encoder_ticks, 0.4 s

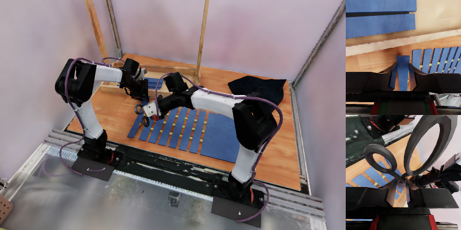R joints 57 97 71 -17 -41 -87, 181 126 164, -26 82 -51, 44 57 69, 26. L joints -6 93 53 -17 12 -14, 352 222 42, 50 -26 -83, 0 -95 30, 35. Camera -325 -133 810, 61 18 -77, 28 -96 0
2697,3151,2852,1854,1578,1063,26,1977,3107,2648,1855,2185,1888,35

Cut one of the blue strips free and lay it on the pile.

2697,3151,2850,1854,1577,1067,0,1992,3082,2705,1750,2179,1952,20
